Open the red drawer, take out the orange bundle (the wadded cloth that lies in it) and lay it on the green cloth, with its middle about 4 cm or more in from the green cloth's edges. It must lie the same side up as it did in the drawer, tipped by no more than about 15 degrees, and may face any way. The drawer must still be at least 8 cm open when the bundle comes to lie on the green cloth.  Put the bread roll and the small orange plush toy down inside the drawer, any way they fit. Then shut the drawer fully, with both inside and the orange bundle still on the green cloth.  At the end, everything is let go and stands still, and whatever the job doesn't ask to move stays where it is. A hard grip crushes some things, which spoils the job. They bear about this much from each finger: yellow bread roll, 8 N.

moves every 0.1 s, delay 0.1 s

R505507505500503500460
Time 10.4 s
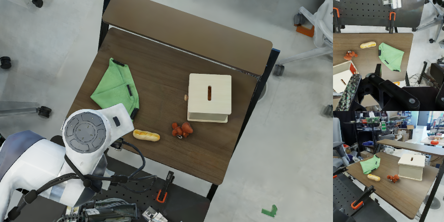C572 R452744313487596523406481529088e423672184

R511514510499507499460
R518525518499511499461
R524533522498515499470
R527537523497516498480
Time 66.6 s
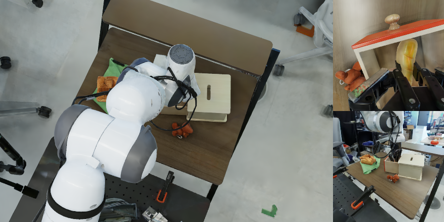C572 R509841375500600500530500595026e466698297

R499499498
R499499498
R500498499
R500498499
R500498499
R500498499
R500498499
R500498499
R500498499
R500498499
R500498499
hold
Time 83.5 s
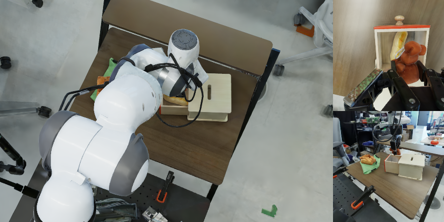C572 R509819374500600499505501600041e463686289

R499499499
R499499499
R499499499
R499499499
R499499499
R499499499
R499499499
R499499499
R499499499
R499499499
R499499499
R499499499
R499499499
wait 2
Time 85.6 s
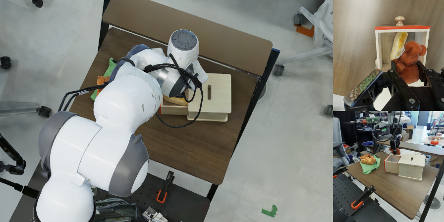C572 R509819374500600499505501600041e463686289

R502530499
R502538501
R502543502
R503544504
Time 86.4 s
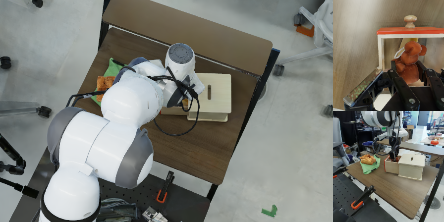C572 R508835371500600499504501600041e465693294

R505518510
R505513509
R504510509
R504508508
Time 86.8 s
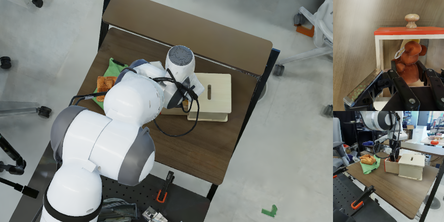C572 R508838372501600499504501600041e465695295

R504507508500500501512
R503507507500500501512
R503507506500500501509
R501506504
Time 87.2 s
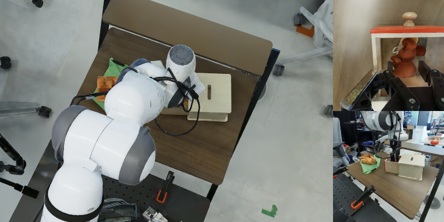C572 R509838373501600500504500600052e466696296

R500504502
hold
R499499499
R498499498
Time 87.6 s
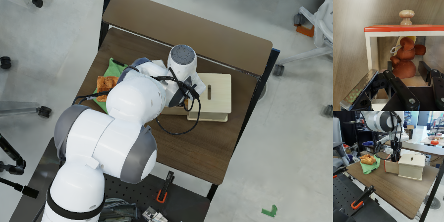C572 R510840375500600500504500600053e466698297

R498499497
R499499498
R499488498
R499476499
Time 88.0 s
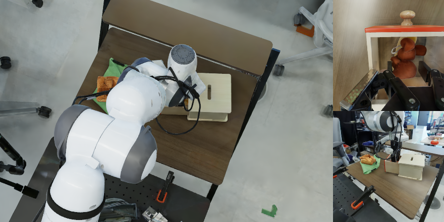C572 R510840374500600499504501600053e466698296

R498456499
R496439498
R485444496
R476457494
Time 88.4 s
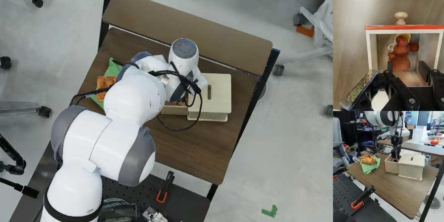C572 R510831376499600500504500600053e465694295

R470475490
R470487489
R475492488
R484493490500503498500
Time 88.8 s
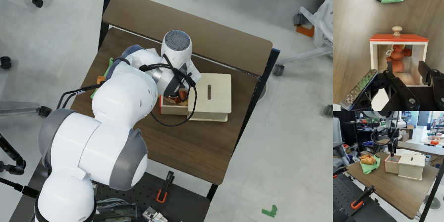C572 R503824377498600500501501600053e462688292

R489492491500503498500
R491492492500503497500
R490493493501503497500
R489493493501502497500
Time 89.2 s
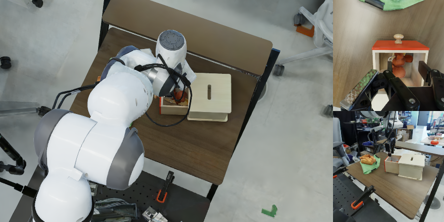C572 R499824376498600499502501600053e460687292

R489493493501502497500
R491493494501502497500
R495493494501503497500
R497493494502503497500
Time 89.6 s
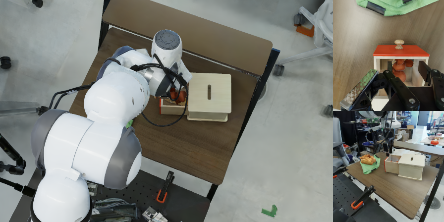C572 R496824376497600498502502600053e459687291

R499493494502502497500
R500493494502502497500
R500493495502502497500
R500493495502502497500
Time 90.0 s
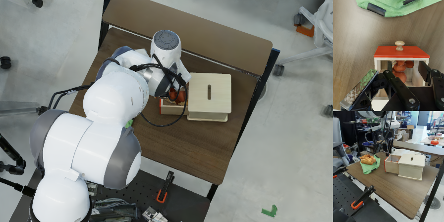C572 R495824376497600498502502600053e459686291

R500494495501502497500
R500495496
R501497497
R502499499
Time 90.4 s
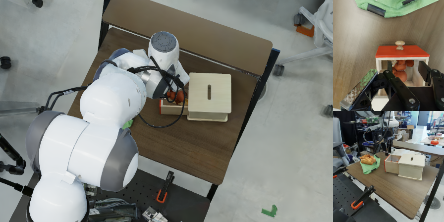C572 R495822375499600500504500600053e458684290

R503501500
R503502501
R502502501
R501502502
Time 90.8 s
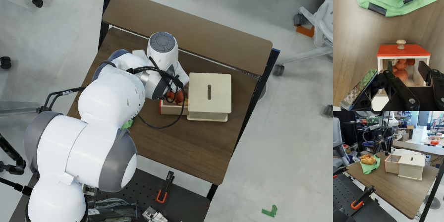C572 R495822374500600499504501600053e457684290

R500502502
R500502502
R500502502
R500502502
R500502502
R500502502
R500502502
R500502502
R500501502
R501500502
R500500502
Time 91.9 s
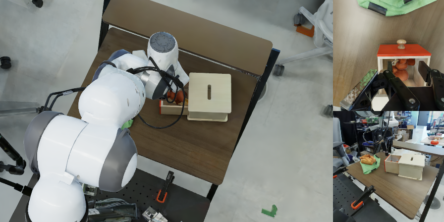C572 R495822374500600499504501600053e457684290

hold
hold
hold
hold
R486501500500500500460
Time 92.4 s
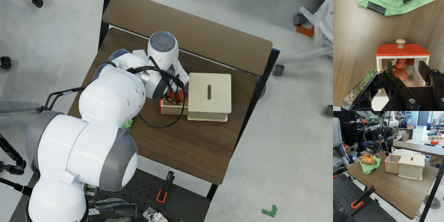C572 R496822375500600499504501600053e457684290

R473502501500500500460
R460506502500500500460
R452510500500500500460
R456511498501500500469
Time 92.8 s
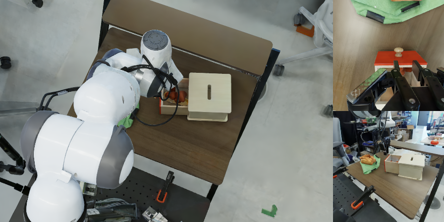C572 R489823376500600499504501600026e455684291

R471523496501500500478
R487534495501501500488
R498533494
R505538495
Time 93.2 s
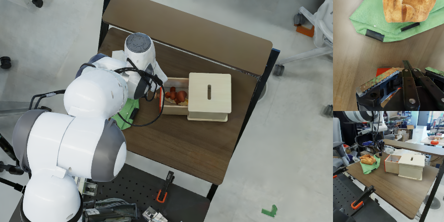C572 R479828377500600499503501600000e451685293

R507541497
R516531499
R523521501
R532510502
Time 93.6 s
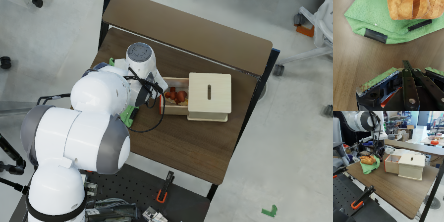C572 R480840374501600499504501600000e453692297

R538502502
R544499501
R547499500
R538500499
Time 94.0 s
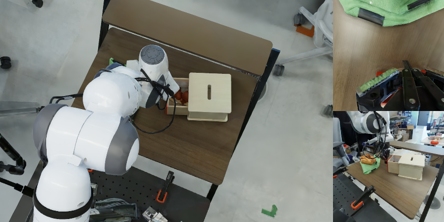C572 R491842375502600500505500600000e458695298

R534500498
R529500498499498503500
R525500498499498503500
R522500498499498503500
